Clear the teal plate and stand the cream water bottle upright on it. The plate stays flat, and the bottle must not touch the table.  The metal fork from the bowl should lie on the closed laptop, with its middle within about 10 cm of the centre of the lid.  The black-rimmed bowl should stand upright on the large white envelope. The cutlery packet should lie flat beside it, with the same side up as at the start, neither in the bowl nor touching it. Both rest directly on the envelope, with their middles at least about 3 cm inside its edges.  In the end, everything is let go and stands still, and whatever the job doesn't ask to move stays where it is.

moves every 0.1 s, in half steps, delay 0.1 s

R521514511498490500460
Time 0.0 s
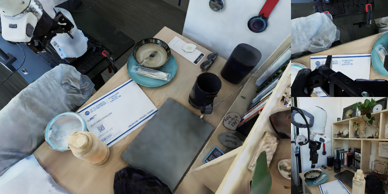C563 R426626363508597524578479559088e368548453

R543528523498478498460
R577550540495456495460
R604566552491438493465
R611572557491426491476
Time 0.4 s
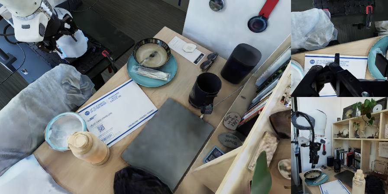C563 R432630366505597524570479569059e367548451

R609570559491420491486
R599566553491418491500
R596560551492416489500
R590558548492416489500
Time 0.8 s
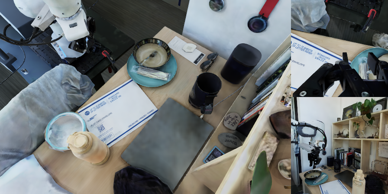C563 R447640374500598520536481591040e366546444

R586556545492416489500
R585556543491416491500
R585556541489414490500
R585556541489414490500
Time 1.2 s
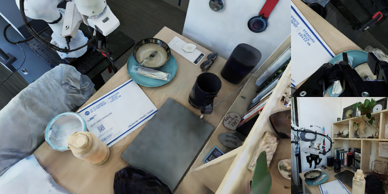C563 R460648381497599515494485599040e368543436

R583558539489414492500
R585560539487414492500
R587562539487414492500
R597568543487414494500
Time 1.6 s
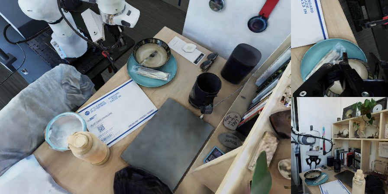C563 R473656388498600509453491588040e376540428

R602572548487414494500
R608574546489422494500
R613572545488430496500
R604564536492452499500
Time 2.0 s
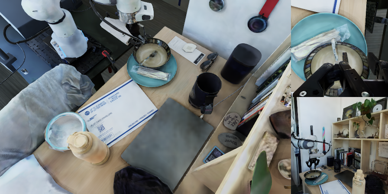C563 R487666396500600503421498562040e390537423

R597558531494472501500
R580546522498486502500
R566536518500494500500
R547520513
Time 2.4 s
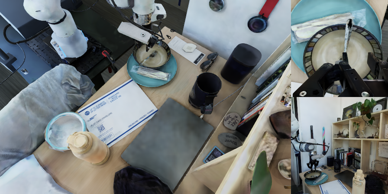C563 R498674401499600499413500549040e406537421

R531508509
R519500505
R516496504
R511496506
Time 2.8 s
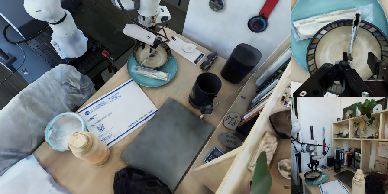C563 R502677402499600499412499548040e412538421

R509498505
R505500505
R504500503
hold
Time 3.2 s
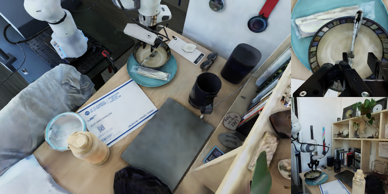C563 R503676403500600500412500548040e412538421

hold
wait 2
R498526500500504500500
R496552501500508500500
R494576501500510500500
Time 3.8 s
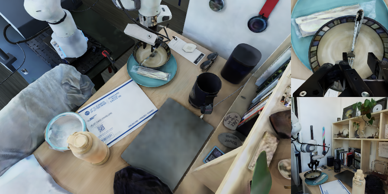C563 R503677403500600500413500549040e414538421

R490592502500510502500
R487590504500508502500
R487580504500506502500
R489562504
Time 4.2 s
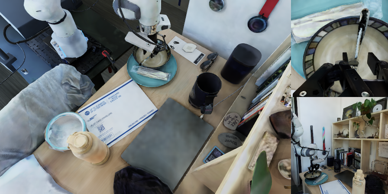C563 R503689403500600500414500552040e423540421

R490548502
R491528503
R494512501
R494502501
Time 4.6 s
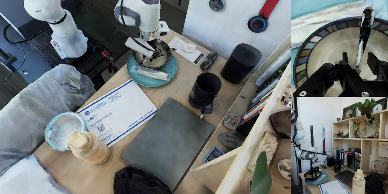C563 R502696403499600500415499553040e431543420

R496496499
R496496499
R494496499
R494496499
R494496501
R494496501
R494496501
R494496499
R494496499
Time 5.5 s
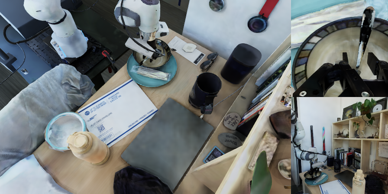C563 R502697403500600500415499553040e431543420

R496496501
R498496502
hold
hold
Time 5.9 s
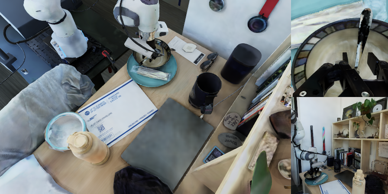C563 R502696403500600500415500553040e430543420

hold
hold
hold
R500502500500500500460
R500502500500500500460
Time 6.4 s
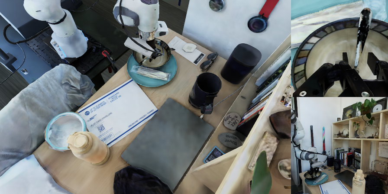C563 R502696403500600500415500553038e430543420

R500502500500500500463
R500502500500500500473
R500502500500500500483
R500502500500500500491
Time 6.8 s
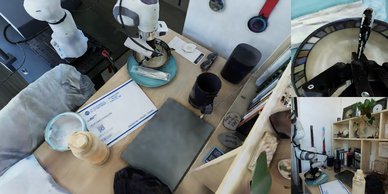C563 R502696403500600500415500553008e429542420

R500502500500500500491
R502502500500500500491
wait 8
R500474498
R500444498
R499394494
R496348489
R486338445500506500492
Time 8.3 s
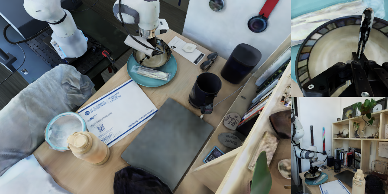C563 R503691404501600501415500552008e425541421

R474346403501512496492
R458394358503518494492
R450442335507518495492
R449476327509520493492
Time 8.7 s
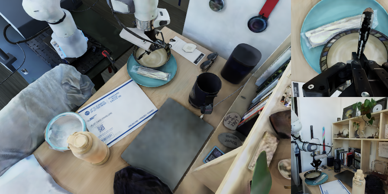C563 R502672391505600503418503557008e409537420

R455496329513524494492
R464500331515526492492
R473502328516526490492
R480506325516526490492
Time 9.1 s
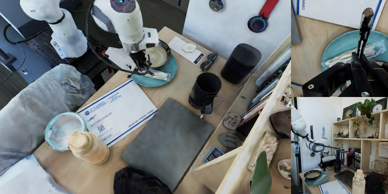C563 R494670365513599508427504568008e407538416

R482508323516526490492
R509514328516524490492
R537518330515524492492
R580528344515522492492
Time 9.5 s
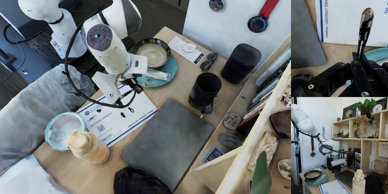C563 R491671340523597512438505579008e416540409

R614538357515520494492
R635546370515516496492
R645552382515512496492
R631566396510508499492
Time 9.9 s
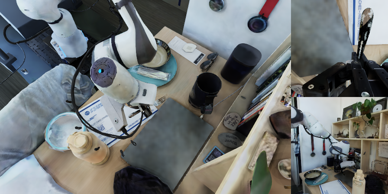C563 R504674321531594514449504586008e433549399

R615578408508506501492
R583590429508504503492
R562594449508502503492
R539586467508502503492
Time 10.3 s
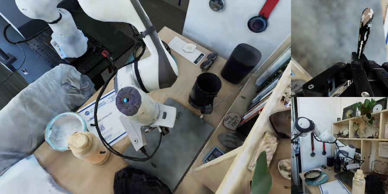C563 R519685309532593515451503587008e447563389

R525574479506500503492
R518554487
R514538488
R514518490
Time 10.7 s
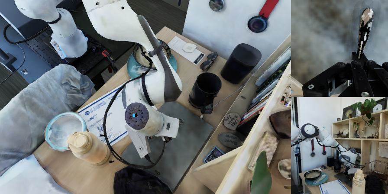C563 R521697307531594517451500587008e452572384

R512506490
R510498489
R509496491
R507498491
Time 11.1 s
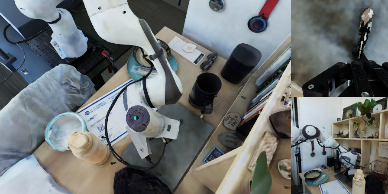C563 R522699307531593518451500587008e453574383

R507500495
R503502496
hold
hold
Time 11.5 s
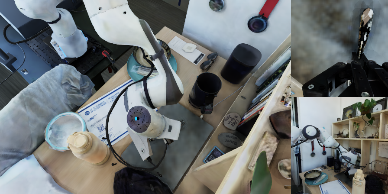C563 R523699306531593517451500587008e453574382

hold
R497498504
R497498504
R497498504
R497498504
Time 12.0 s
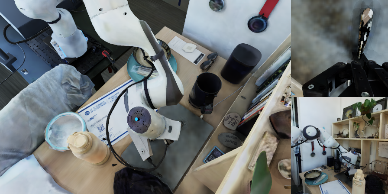C563 R523699306531593517451500587008e453575382

R498498502
hold
hold
R498498502500500500522
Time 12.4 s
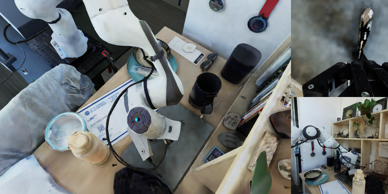C563 R523699306531593518451500587008e453575382

R498498502500500500522
R498498502500500500521
R498498502500500500512
hold
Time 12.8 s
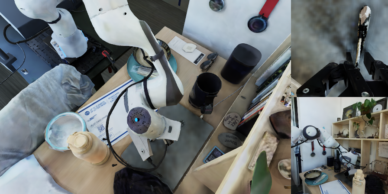C563 R523699306531593518451500587029e453575382

hold
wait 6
R490472497
R481446493
R454406499503504505500
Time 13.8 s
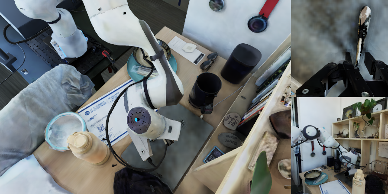C563 R523698305531593518451500587030e452574382

R428376506507508507500
R395382541514516516500
R374400574519522521500
R362440609524526526500
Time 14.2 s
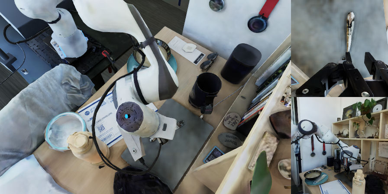C563 R513683305528594520452495588030e446565385

R363470633526530530500
R386490655528532532500
R408496670529534535500
R457498678527534534500
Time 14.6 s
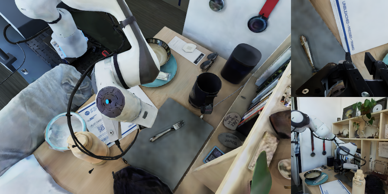C563 R494677322517594531465476591030e437554393

R498498680527534536500
R533498673525532534500
R554502666523532534500
R561504649518528529500
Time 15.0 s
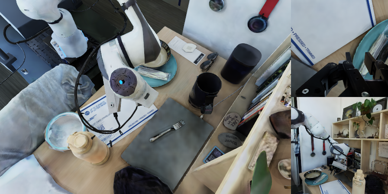C563 R494677349506590544484458589030e434549400

R559506634514526526500
R554504613511522518500
R548500596508520511500
R540498573505516505500
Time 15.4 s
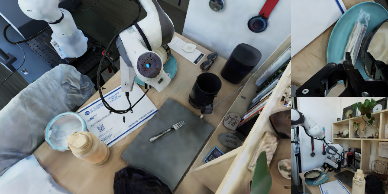C563 R502679370498587550496450586030e436548405

R532498555504514503500
R524496532502514500500
R518496515500512498500
R516498504498512498500
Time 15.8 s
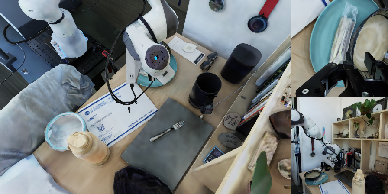C563 R505679378496585552499448585030e437548407

R514498502498512498500
R514500502498512498500
R514500502498512498500
R512502500498510498500
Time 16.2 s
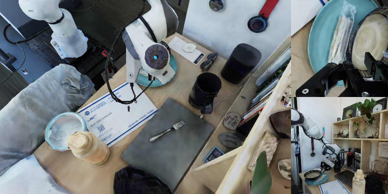C563 R505678379497585553500447585030e436548407

R508502499498506500500
R503502496
R501500496
hold
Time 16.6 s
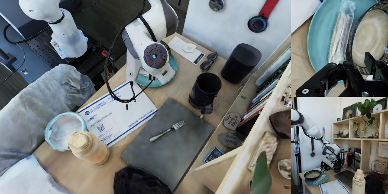C563 R507678379500585552503448585030e436548407

hold
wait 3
R500520512
R500542524
R501560536
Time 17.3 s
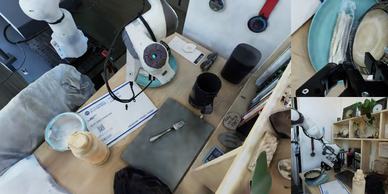C563 R507679379500586552504448585030e437548407

R500576542
R500576540
R501572535
R502560525
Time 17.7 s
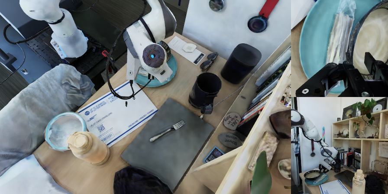C563 R506687385500586552505448586030e439549408

R503550519
R505534509
R505522505
R506514501
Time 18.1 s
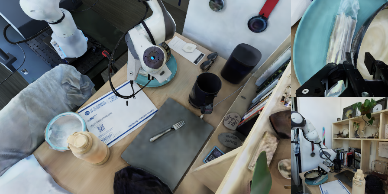C563 R506693388499586551505449586030e442551408

R506512501
R506512501
R506512501
R504512501
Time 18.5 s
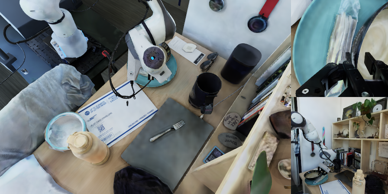C563 R506693388500586551504449586030e442551408

R504510499
R503506496
R505502495
R505498495
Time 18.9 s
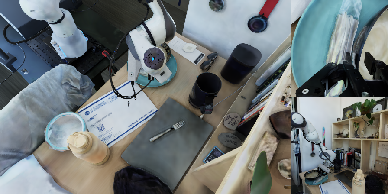C563 R506695389499586552503448586030e443552408

R505496497
R504496499
hold
hold
